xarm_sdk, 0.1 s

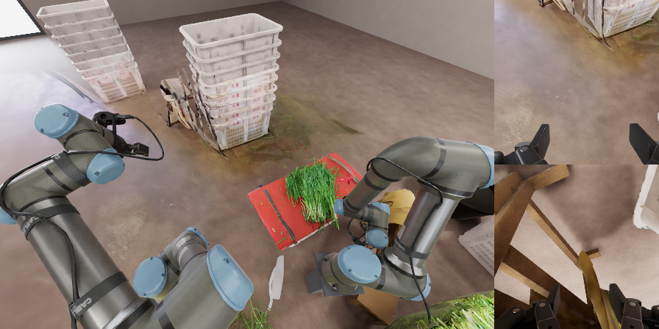R 186 -661 280, 30 -45 -84, 90 42 9, 60. L 375 427 842, 48 2 -88, 2 -100 -2, 88. Camera -117 12 1357, 63 -1 -78, -5 -100 -3
right.set_servo_cartesian([186.2, -661.1, 280.4, 173.6, 31.9, 111.5])
right.set_gripper_position(579)
left.set_servo_cartesian([375.3, 427.1, 842.0, -178.9, -28.7, 0.4])
left.set_gripper_position(850)

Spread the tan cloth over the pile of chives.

right.set_servo_cartesian([205.5, -667.7, 260.9, 172.3, 34.2, 110.2])
right.set_gripper_position(575)
